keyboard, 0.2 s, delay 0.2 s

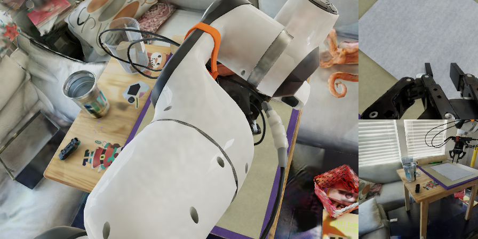R -40 655 386, -51 86 -10, -28 -6 96, 31. Camera 724, -19 82 54, 97 22 0

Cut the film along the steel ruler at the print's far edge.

> d8 r3 w27 e8 j1 x1
